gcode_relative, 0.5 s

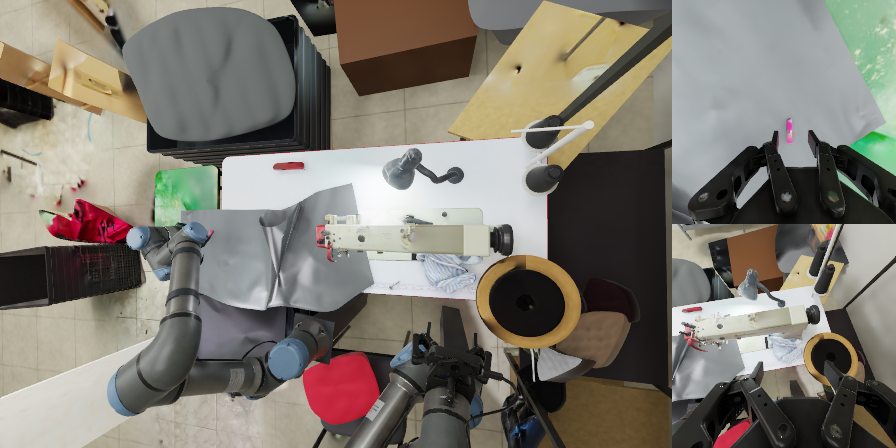R 266 -191 415, 47 -1 -88, -2 -100 0, 87. L 320 765 43, 0 0 -100, 47 88 0, 48. Camera 484 -134 1175, -3 29 -96, 14 -95 -29

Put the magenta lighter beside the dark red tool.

T2 G91 G1 X1.3 Y-4.2 Z-12.4 A0.1 B-0.1 C0.9 S28.1
